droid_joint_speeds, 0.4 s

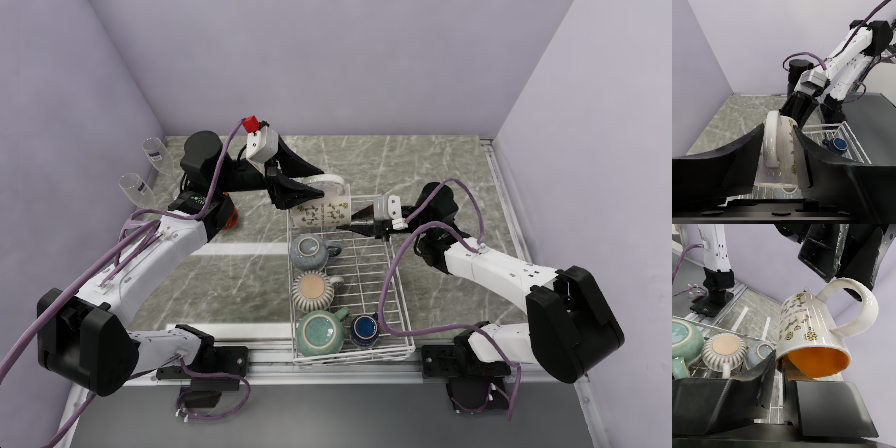R joints 27 77 37 43 -65 -25, 238 -15 256, -5 100 1, 89 4 46, 8. L joints -22 75 58 24 65 -5, 267 35 365, 5 -100 6, -100 -5 -4, 45. Camera -119 10 854, 51 -2 -86, -1 -100 1

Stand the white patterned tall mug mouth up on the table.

[-0.40, 0.17, 0.12, -0.14, -0.09, 0.05, 1.00, 0.23, -0.11, 0.11, -0.15, 0.22, -0.08, 0.48]
